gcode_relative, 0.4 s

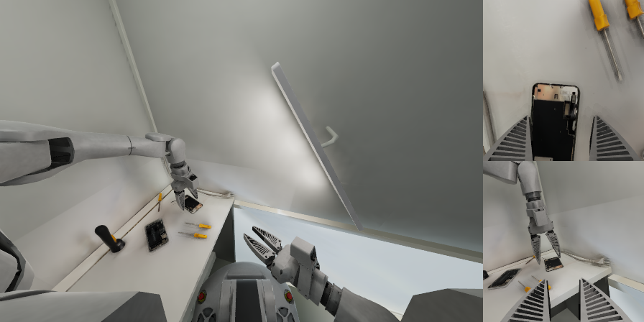R 173 -12 120, 70 70 -15, 68 -71 -17, 40. L 397 301 40, 2 0 -100, -86 51 -2, 81. Base. Camera -117 27 597, 86 -1 -51, 0 -100 0

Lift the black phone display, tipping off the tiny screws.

T1 G91 G1 X0.0 Y0.0 Z0.0 A0.0 B0.0 C0.0 S39.9
T2 G91 G1 X30.3 Y19.7 Z-3.0 A0.3 B1.0 C-4.9 S92.4
